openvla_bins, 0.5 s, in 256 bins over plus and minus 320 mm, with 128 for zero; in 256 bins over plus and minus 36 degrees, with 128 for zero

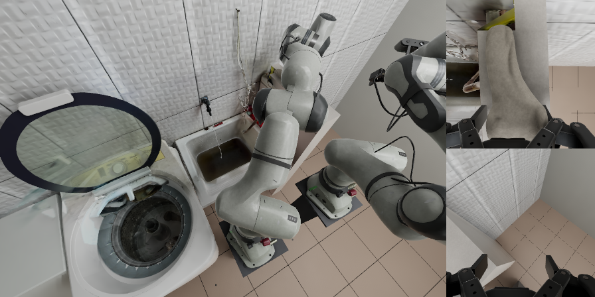R 664 -263 802, 17 5 98, 95 27 -18, 88. L 385 -371 1065, -7 40 91, 87 -42 25, 83. Camera 1059, 0 -51 -86

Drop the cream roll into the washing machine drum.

128 128 128 128 128 128 255 129 125 117 130 132 125 125
